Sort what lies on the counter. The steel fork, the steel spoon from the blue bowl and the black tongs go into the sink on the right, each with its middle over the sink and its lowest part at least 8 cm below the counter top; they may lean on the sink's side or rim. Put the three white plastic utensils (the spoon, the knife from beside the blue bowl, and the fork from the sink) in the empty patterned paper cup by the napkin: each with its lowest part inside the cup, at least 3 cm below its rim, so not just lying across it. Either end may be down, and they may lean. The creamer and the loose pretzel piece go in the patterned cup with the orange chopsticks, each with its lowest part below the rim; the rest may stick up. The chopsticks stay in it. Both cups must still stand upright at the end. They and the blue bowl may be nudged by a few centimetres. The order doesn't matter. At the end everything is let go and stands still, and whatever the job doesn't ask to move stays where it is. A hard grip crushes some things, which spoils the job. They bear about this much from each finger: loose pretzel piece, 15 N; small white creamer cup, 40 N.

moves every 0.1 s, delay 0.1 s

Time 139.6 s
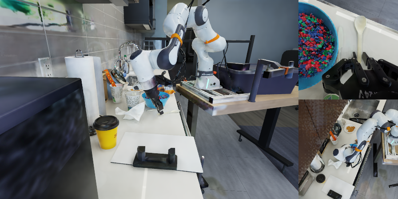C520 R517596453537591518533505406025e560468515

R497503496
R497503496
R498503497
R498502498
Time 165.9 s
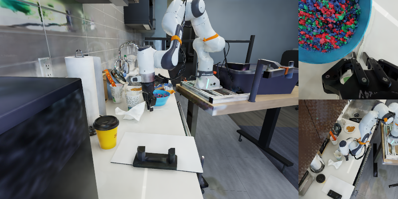C520 R503597464510599505546500411026e560457527

R499505499
R499505499
R499505499
R500505499
R500505499
R500505500
R500505500
R500505500
R500504500500500500474
R500503500500500500474
R500503499500500500477
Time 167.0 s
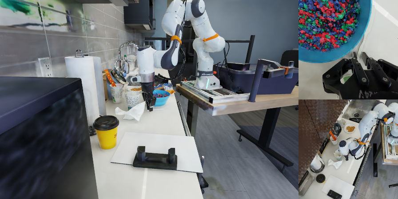C520 R502597464510599505546500411019e559457527

R503500500500500500487
R504500499500500500492
R504500499500500500492
R507487495500500500492
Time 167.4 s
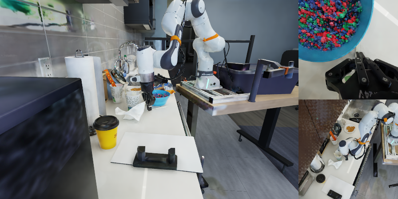C520 R501597464509599505546500411008e560457527

R511474490
R515461486499501502492
R518448483498503504492
R519438484496508509492
R521434488494512514492
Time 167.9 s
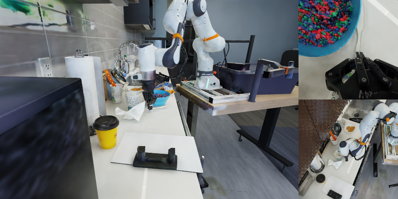C520 R502592459507600503546500411008e562454527

R519434494493514519492
R516436501493515522492
R510439506494516523492
R505442509493516523492
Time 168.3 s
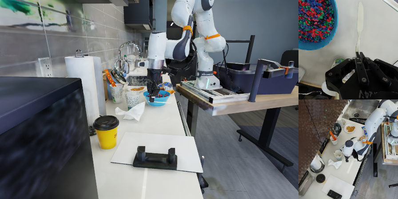C520 R504577452489599496535500406008e572445528

R499445510493516523492
R496447510493516524492
R493450510494516524492
R492451509494516523492
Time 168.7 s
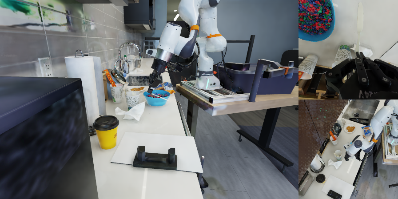C520 R500565451464593494521503402008e582439530

R490452508494516523492
R487452508495516523492
R485451510497516524492
R482448509497516525492
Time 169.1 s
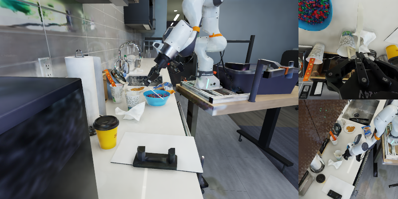C520 R495554451442582497508502400008e588437530

R481444511498514526492
R482442513498513526492
R485440518498509525492
R488439521498506524492
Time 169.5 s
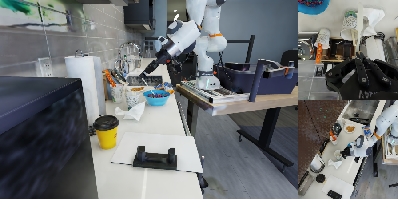C520 R489543452424565506495503400008e591436530

R494452519498504517492
R501467517498503510492
R505479515498502505492
R507485514498502503492
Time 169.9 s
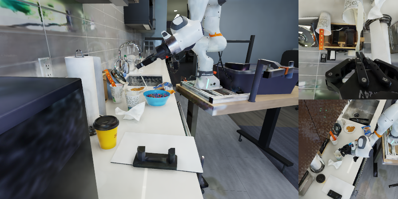C520 R485533454415552508492503400008e593434532

R507487513498501502492
R507487513498501502492
R507487511498501502492
R506489508
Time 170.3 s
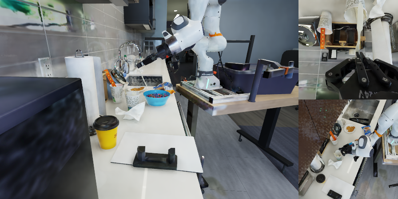C520 R485532455414551508492502400008e594434533

R504492504
R502496501
hold
R498502498
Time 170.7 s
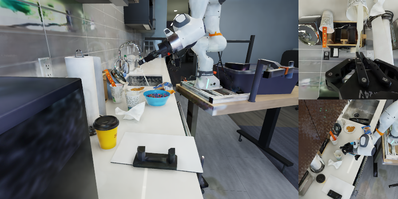C520 R487528458414550508491500400008e595432537

R498502498
R498502498
R498502498
R498502498
R498502498
R498502498
R498502498
R498501497
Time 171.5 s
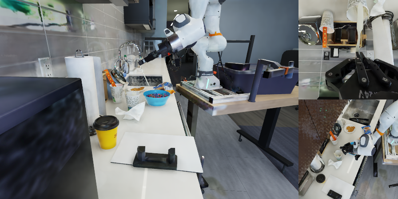C520 R487529458414550508491501400008e595432537

R498500497
R498499497
R498499498
hold
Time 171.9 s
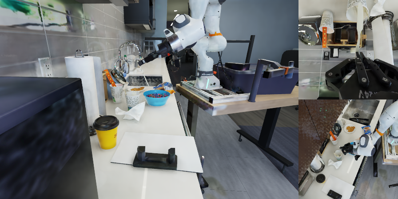C520 R487529457414550508491501400008e595432536

hold
hold
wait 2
R487501506500505501492
R473502511500509503492
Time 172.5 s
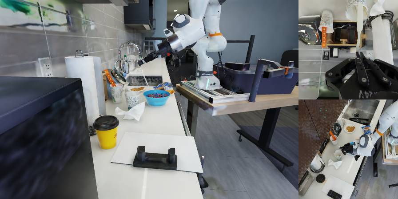C520 R487529457414550508491501400008e595432536

R462504515500513505492
R456507516501515505492
R462519514501515504492
R468529510500513503492
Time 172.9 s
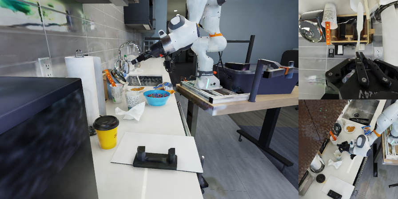C520 R477529462412544519480500402008e592435531

R481541506500509501492
R491547503500506500492
R497547502500504499492
R500541500
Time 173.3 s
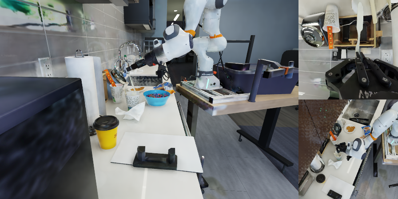C520 R471539465413542526472501404008e588441522

R500533499
R500527498
R500522497
R500518496
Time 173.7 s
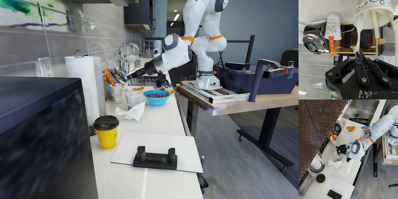C520 R471550466413541528469501405008e586446517

R500514496
R500512496
R501511496
R501511496
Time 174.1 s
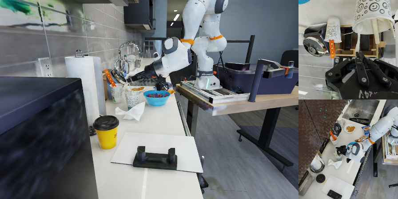C520 R471553466413541529469501405008e586448515

R501511496498498498492
R500512496498498498492
R500511496498498498492
R500509497499498498492
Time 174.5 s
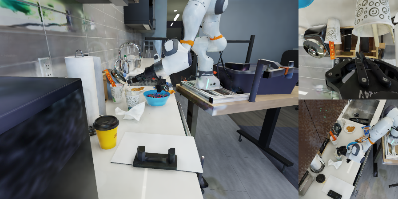C520 R471555466413541529469501405008e585449514

R500507496499498498492
R500505496499498498492
R500504496498498498492
R500504496498499498492
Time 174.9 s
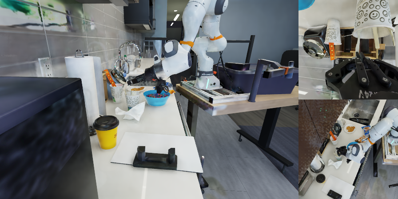C520 R471556466413541529469501405008e585450513

R500503498
R500502499
hold
hold
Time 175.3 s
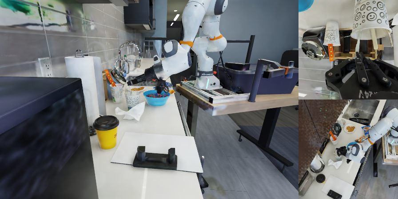C520 R471557465413542527470500405008e585450513

hold
hold
hold
R500499501500500499532
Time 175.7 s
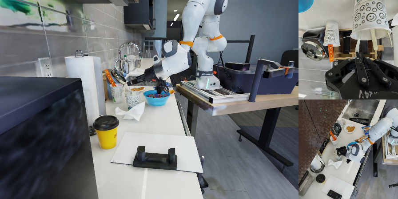C520 R471557465414542527470500405008e584450513

R500499501500500499532
R500499501500500500531
R501499501501500500522
R501499500501500500512
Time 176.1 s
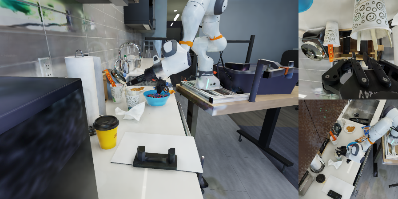C520 R471557465414543527470500405032e584450513

hold
hold
hold
hold
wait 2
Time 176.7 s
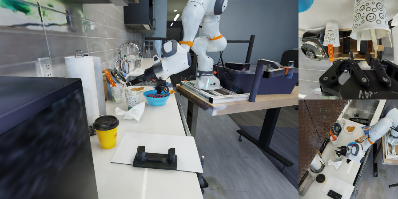C520 R471557465414543527470500405040e584450513

hold
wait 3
R508488499499499497500
R515477497498497495500
R516468499496494488500
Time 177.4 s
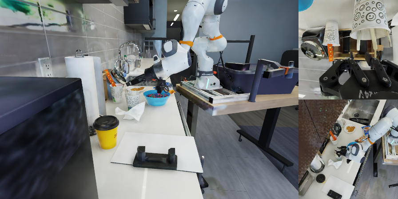C520 R471557464414543527471501404040e584450514

R517464505495491482500
R511466516494489477500
R505468526494489475500
R503471533494489475500
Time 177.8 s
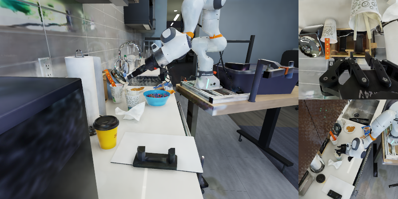C520 R473546463419556518479502402040e586441524

R505473535495488475500
R508484525496491483500
R511493514497494490500
R513502505498497495500
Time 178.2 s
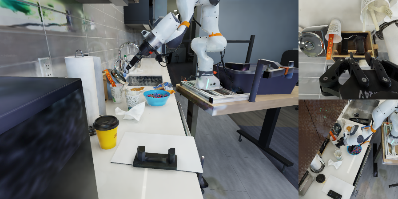C520 R471537472431572509489502401040e586434538

R513508500498498496500
R509508499498499497500
R506506501498500497500
R503504502
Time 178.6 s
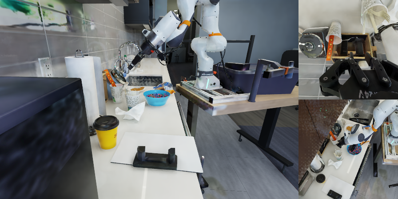C520 R473537472433574507491501400040e587433540

R501501502
hold
hold
hold
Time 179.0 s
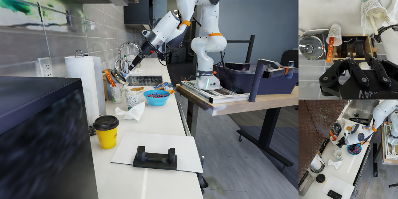C520 R474538473434575506491500400040e587433540

hold
hold
hold
hold
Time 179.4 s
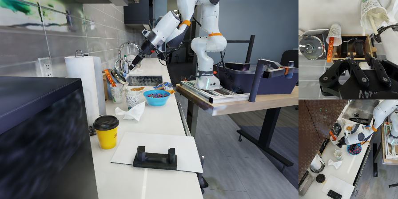C520 R474538472434575506491500400040e587432541

hold
hold
hold
hold
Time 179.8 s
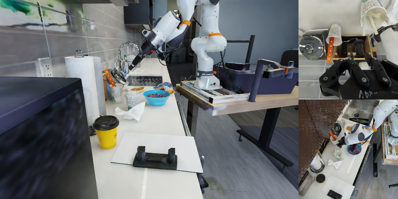C520 R474538473434575506491500400040e587432541

hold
hold
hold
hold
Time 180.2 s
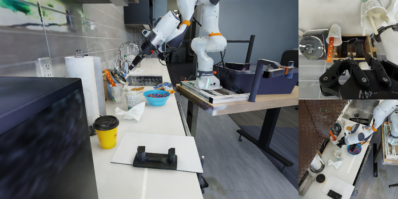C520 R474538473434575506491500400040e587432541

hold
hold
hold
hold
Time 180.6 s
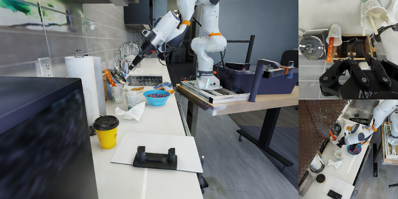C520 R474538473434575506491500400040e587432541

done
